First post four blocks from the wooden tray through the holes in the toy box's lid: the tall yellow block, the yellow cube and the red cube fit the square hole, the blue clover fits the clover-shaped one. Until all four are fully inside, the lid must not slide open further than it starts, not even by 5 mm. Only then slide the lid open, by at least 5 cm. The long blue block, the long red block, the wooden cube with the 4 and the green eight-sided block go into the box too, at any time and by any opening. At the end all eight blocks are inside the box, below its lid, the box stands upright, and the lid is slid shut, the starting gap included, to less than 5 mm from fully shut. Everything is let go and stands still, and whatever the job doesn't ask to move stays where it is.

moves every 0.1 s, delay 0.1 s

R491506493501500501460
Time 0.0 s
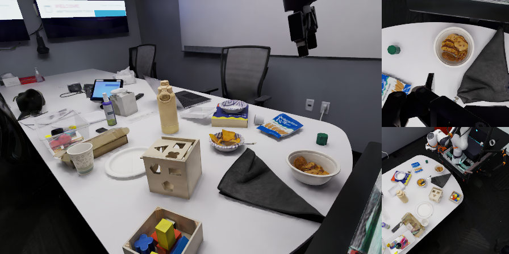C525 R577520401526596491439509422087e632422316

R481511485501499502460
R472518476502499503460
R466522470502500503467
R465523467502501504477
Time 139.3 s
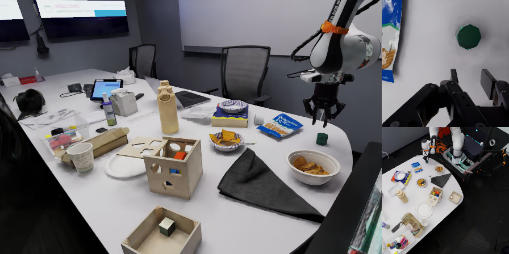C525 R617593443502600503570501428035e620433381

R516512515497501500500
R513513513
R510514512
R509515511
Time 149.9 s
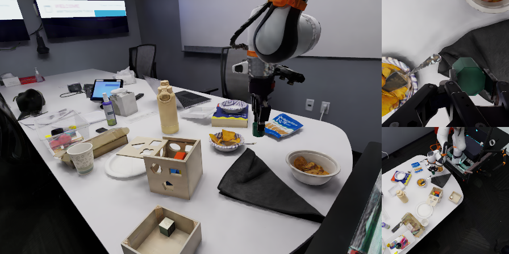C525 R550576413501600499497500400037e597423357

R450489493499506499490
R458491495499505499490
R456492495499504499490
R455493496499505499490
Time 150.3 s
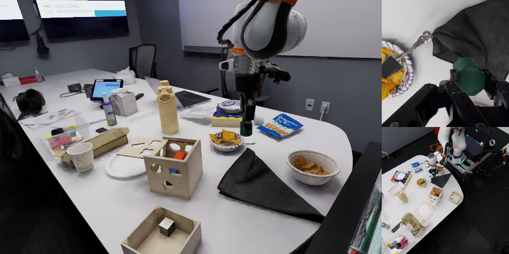C525 R540573410501600500492500400037e596423356

R450493496499505499490
R457496498499504499490
R455498498498504499490
R453498499498504499490
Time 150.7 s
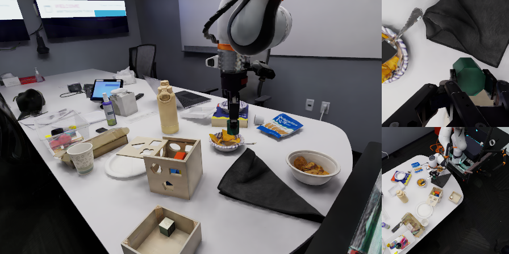C525 R529570407500600500487500401037e594423355

R448498499498505498490
R456499500499503498490
R454499500499504498490
R452499500499504498490
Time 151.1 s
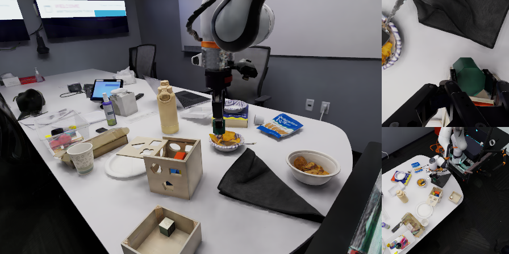C525 R516567405500600499481499402037e590424357

R447498500499505498490
R455500501499503498490
R454500500499503498490
R452500500499504498490
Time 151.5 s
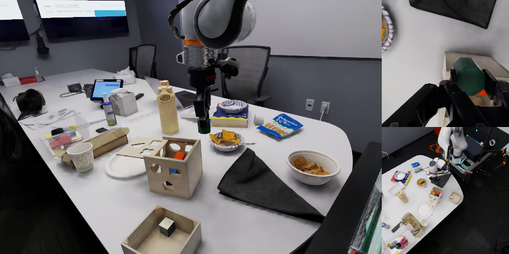C525 R506565403500600499477499403037e587426358

R447499500499505498490
R456501501499504498490
R454504501500503498490
R453507502500503498490
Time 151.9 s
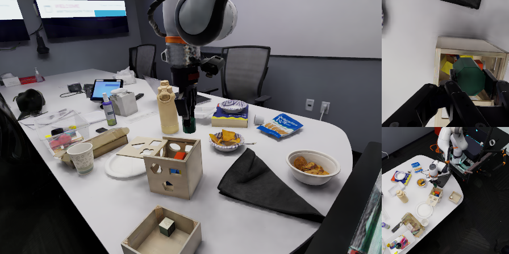C525 R493562401500600498472498404037e581429361

R455508502500503498490
R457514503500503499490
R462518505500503499490
R468521506500503499490
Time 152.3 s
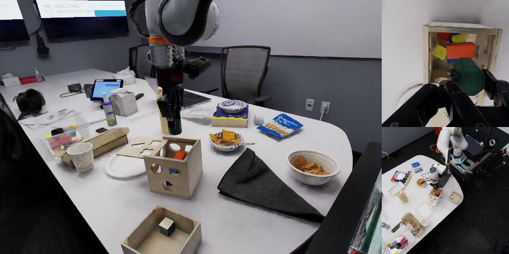C525 R483562399499600498469498405037e576432363

R474519507
R481520508
R486519508
R489519507
